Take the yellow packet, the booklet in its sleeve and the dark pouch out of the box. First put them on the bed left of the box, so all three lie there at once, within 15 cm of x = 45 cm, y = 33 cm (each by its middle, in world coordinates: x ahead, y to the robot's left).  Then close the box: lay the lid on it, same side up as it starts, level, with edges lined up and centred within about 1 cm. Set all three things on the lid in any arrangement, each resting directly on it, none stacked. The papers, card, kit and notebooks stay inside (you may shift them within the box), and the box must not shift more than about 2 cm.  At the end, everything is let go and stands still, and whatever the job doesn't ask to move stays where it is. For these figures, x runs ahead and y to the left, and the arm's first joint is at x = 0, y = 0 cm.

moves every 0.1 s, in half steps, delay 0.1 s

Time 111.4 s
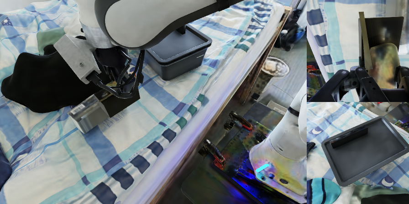C549 R475597348498600505440495580042e590512320

R556466656489504496490
R555482658489504496490
R553486658491502496490
R549488659490502498490
R546486663493502496490
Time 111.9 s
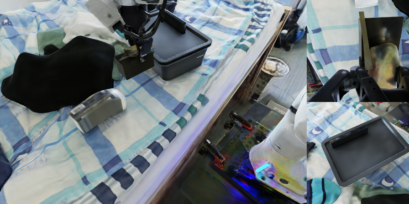C549 R485595377499600503445496583042e592512323

R545486667493502496490
R543488668495502497490
R543488670495502497490
R543488670493500496490
R543488670493500496490
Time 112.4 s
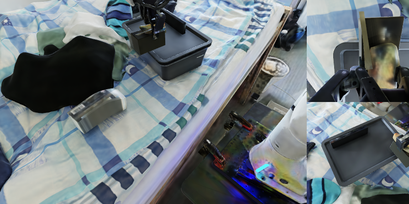C549 R496595412498600503451496587042e587514333

R537488657493500496490
R532488643493500496490
R521502608495498497490
R512518578495496497490
R503532544495496497490
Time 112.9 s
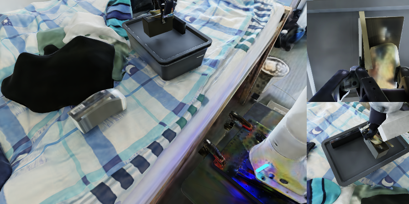C549 R504597437499600503454497589042e581517344

R498540522494494499490
R494534511496494501490
R494526509498494502490
R497512505498494502490
R500502502498494502490
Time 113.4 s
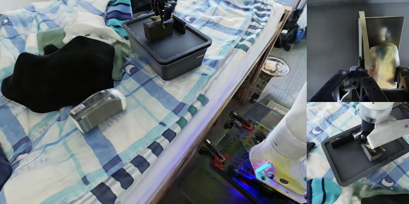C549 R503605439501600501455500589042e578519348

R502494502498494502490
R502492500498494502490
R502492500498494502490
R502492500498494502490
R502492500498494502490
R502492500
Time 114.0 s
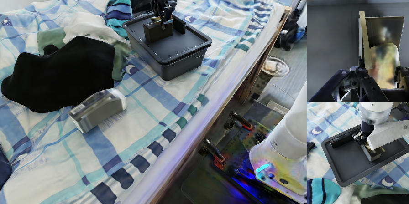C549 R503605440501600501453500588042e578519348

R500494500
R498494498
R496494497
R497496495
R499496496
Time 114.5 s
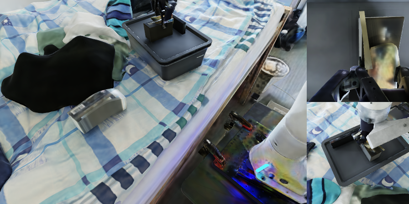C549 R503605440500600501452499588042e578519348

R499498496
R501500496
hold
hold
hold
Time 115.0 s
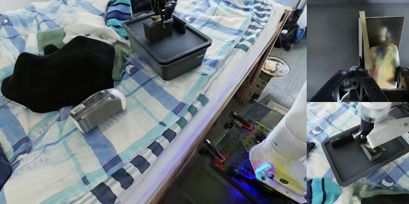C549 R503604440500600500452500588042e578519348

hold
R500502500500500500535
R500502500500500500535
R500502500500500500535
R500500500500500500527
R500500500500500500517
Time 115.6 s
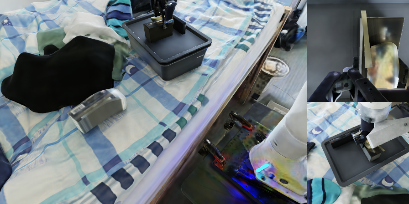C549 R503604440500600500452500588068e578519348

R500502500500500500508
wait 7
R498484500
R498466500
R497430495
R495400493
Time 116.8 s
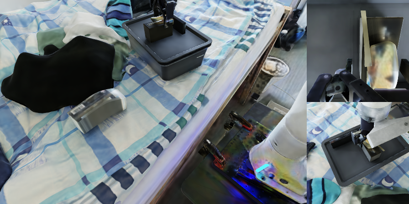C549 R503603440500600500452500588077e578519348

R479410465502498500500
R462432437502496500500
R439474391502494500500
R421506359500492500500
R411528337500494498500
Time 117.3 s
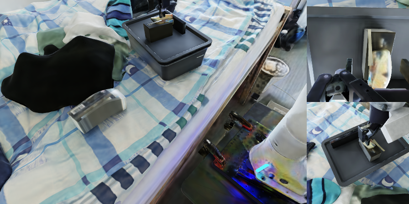C549 R495591428499600499447500585077e579518344

R411536328502494498500
R412536333504494501500
R415536337505494503500
R417534340505494503500
R416534342505496503500
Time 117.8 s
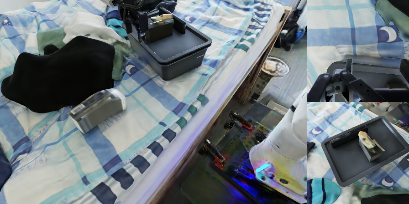C549 R476597396501600497440503580077e577516337

R414534343505496503500
R412534345507496504500
R409534348507494504500
R406538354505494503500
R413536376507496504500
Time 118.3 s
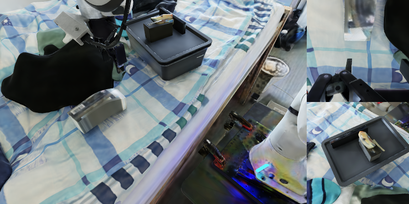C549 R461603363501600497435503576077e573517332

R417532397507498504500
R432522433507500504500
R443516458505502503500
R460508486505502503500
R469504502507504504500
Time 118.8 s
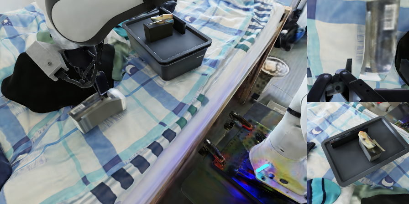C549 R452607347501600497432503573077e567519331

R478500510507504504500
R482500509507504504500
R482500507507504504500
R484500507507504504500
R485500505505504503500
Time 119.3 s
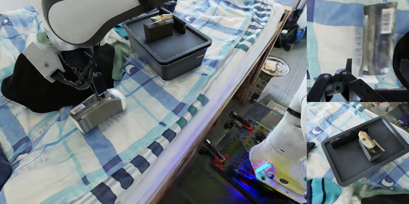C549 R450607348500600499432501573077e566520331

R489502502
R493502503
R497502504
hold
hold
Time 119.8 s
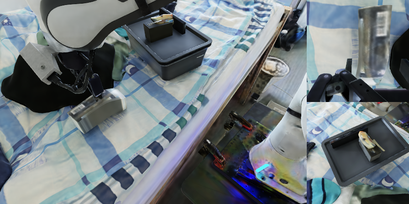C549 R449608348500600500433500574077e565520331

hold
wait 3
R504514499
R504528501500502500500
R508556502500504500500
R512582502500508498500
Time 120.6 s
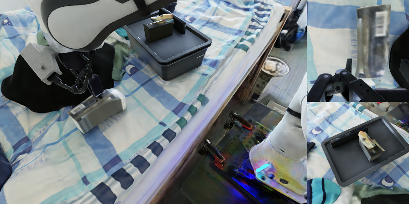C549 R448610348499600500433499575077e564520332

R512588502500506498500
R512582500
R510564500
R510548500
R510528500
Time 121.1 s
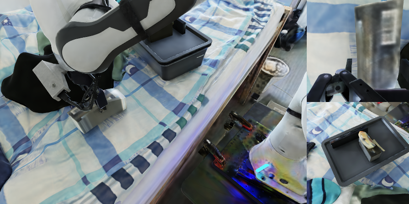C549 R449624348500600500435500576077e562522333

R510514500
R510506500
R510502500
R510502500502502500460
R510500500500502500460
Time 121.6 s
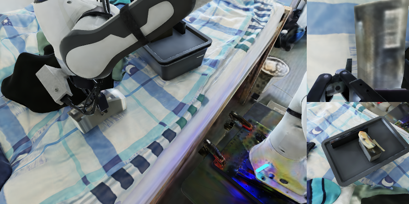C549 R449626349500600500435500576074e561522333

R508498500500502500460
R506494499500500500460
R504494499500500500460
R502496500500500500460
R500496500500500502460
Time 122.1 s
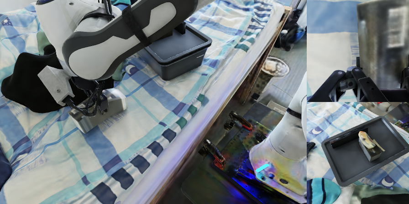C549 R450626348500600500436500577050e562522333

R498496500500500502460
R498496500
hold
hold
hold
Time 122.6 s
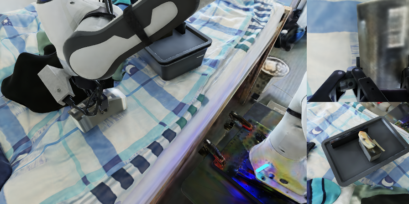C549 R450625349500600501436499577050e563521333

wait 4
R500484500
R502468500
R504422503
R507382506
R520344521
R530322533499502496490
